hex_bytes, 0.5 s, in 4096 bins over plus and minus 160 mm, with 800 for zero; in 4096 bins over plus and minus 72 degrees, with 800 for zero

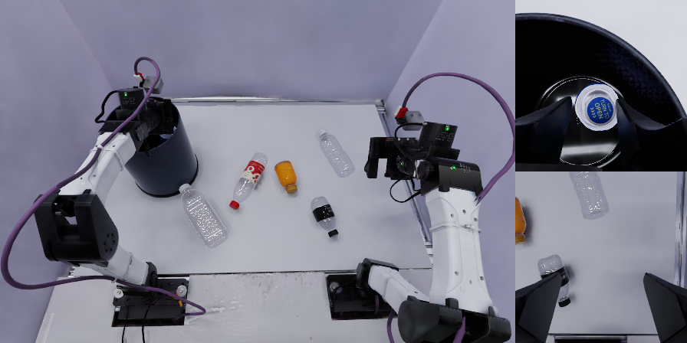R 343 599 383, -2 71 70, 100 0 3, 87. L -292 641 570, 5 56 82, 100 -1 -6, 47. Camera 856, 1 85 52, 100 -1 0

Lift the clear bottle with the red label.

9F245BA0D83F6BF932008A707825087F487B80374A
